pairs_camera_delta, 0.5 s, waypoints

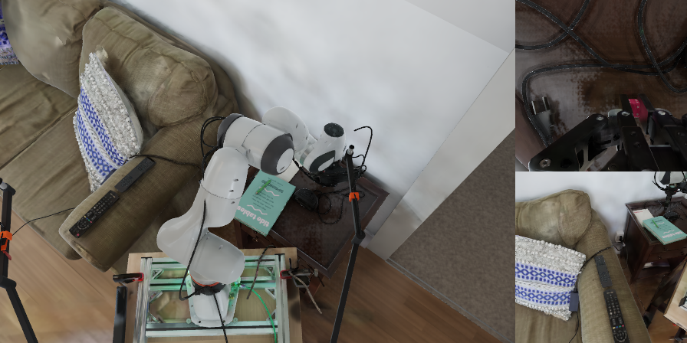R 270 49 1738, 4 55 83, -97 22 -9, 14. Camera 1596, -1 -45 -89

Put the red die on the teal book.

position x=-95 y=-19 z=-69 rotation rx=-3.1 ry=-2.2 rz=+1.2 grip=-13
